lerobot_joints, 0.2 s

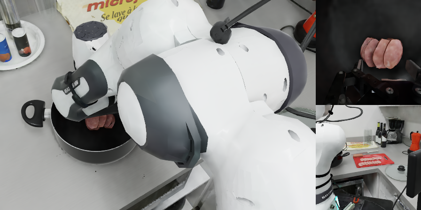R joints 20 36 4 -113 -8 151 20, 564 254 18, 4 0 -100, -18 98 -1, 87. Camera 9 199 857, 57 -12 -81, -6 -99 10
{"j1.pos": 20.4, "j2.pos": 35.6, "j3.pos": 3.6, "j4.pos": -113.2, "j5.pos": -8.1, "j6.pos": 150.9, "j7.pos": 19.8, "grip.pos": 99}

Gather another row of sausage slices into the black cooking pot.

{"j1.pos": 20.4, "j2.pos": 35.2, "j3.pos": 3.7, "j4.pos": -113.6, "j5.pos": -8.1, "j6.pos": 150.8, "j7.pos": 19.7, "grip.pos": 100}
